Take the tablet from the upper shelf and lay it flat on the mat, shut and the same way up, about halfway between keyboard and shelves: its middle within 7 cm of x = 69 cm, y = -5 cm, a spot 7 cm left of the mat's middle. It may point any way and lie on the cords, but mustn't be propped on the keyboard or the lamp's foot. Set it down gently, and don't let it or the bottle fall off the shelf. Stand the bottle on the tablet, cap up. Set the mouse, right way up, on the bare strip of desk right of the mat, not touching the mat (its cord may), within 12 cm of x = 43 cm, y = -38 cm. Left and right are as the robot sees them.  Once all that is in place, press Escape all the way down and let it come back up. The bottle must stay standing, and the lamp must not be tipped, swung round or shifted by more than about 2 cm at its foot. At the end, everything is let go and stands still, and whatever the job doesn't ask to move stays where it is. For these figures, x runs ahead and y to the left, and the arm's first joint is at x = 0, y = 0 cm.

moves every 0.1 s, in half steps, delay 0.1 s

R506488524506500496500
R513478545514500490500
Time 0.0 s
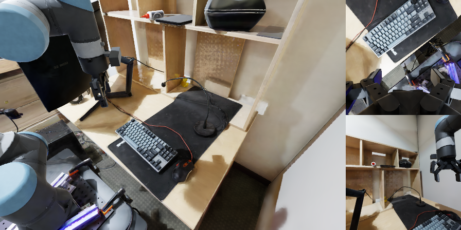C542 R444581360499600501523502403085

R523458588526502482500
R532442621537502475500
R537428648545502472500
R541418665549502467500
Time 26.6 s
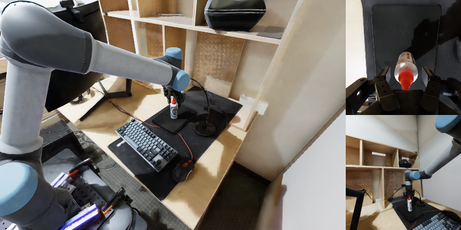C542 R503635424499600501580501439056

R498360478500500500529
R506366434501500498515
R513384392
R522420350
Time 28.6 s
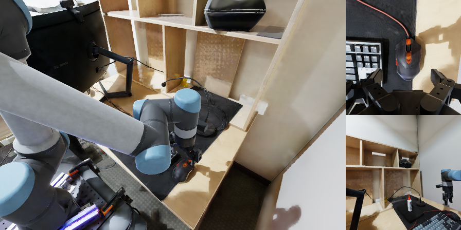C542 R515641335500600500578500437085

R502548460
R499526478
R500512487
R501506492
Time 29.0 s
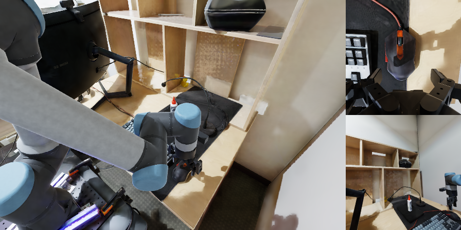C542 R515647331500600500578500437085

R500504494
R500502496
hold
hold
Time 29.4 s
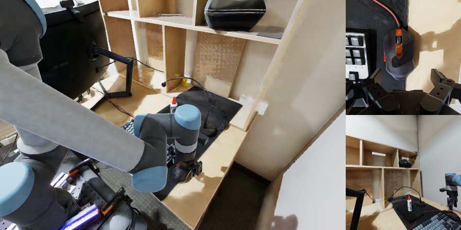C542 R515647330500600500578500437085

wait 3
R502506522
R505514544500496500500
R506534547
R505552543
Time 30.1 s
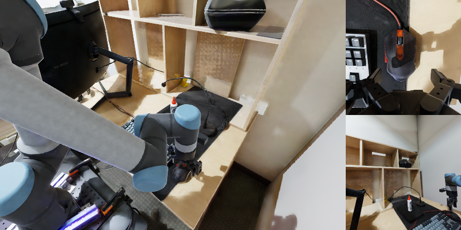C542 R515649333500600500578500438085

R506562530
R504570518
R503554510
R500538506
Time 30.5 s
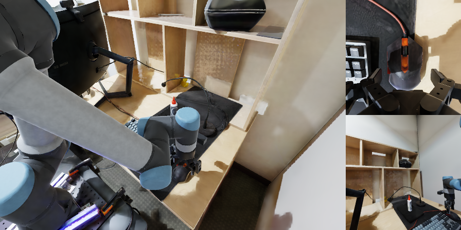C542 R516656336500600500579500438085

R500522504500500500460
R499512504500500500460
R499506504500500500460
R499504504
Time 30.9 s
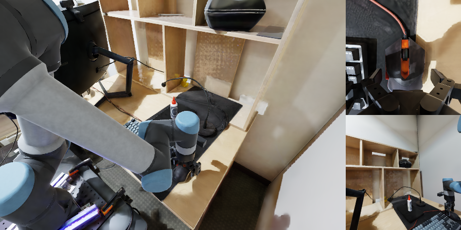C542 R516659336500600500579500438070

R499500502500500500460
R497494501500500500460
R497494501500500500460
R497494501500500500460
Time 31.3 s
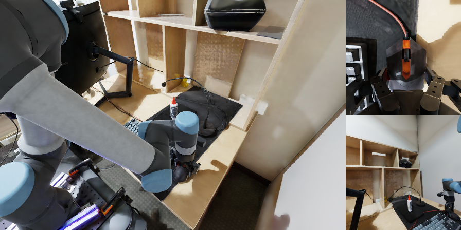C542 R516659336500600500579500438063

R497494501
R498494499
R498496499
R500496500
R510478497
R520460492500498500490
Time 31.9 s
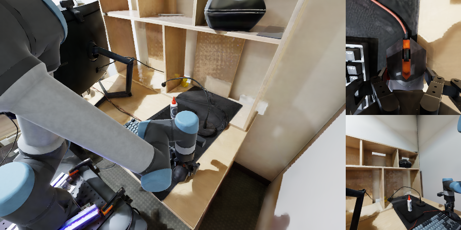C542 R515658336500600500579500438063

R542456484500492500490
R563456474500486500490
R582468469500480500490
R593478462501476498490
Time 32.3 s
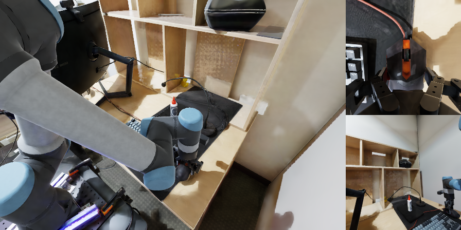C542 R519654335499600500580500441063

R600490461500476500490
R603496457500474500490
R593514462500478500490
R581530466500482500490
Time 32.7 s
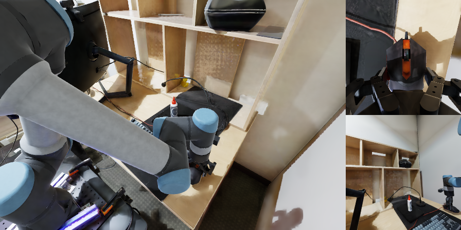C542 R531652331500600500587500450063

R561542474500488500490
R544550480500494500490
R528540487
R519530490
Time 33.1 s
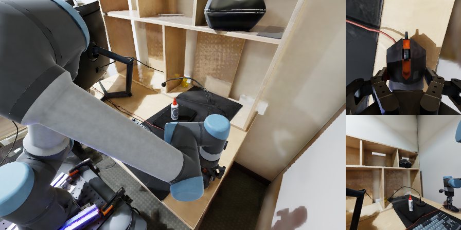C542 R537656328499600500589501454063

R514518492501500498522
R511512493501500498522
R508508495501500498522
R508506496501500498522
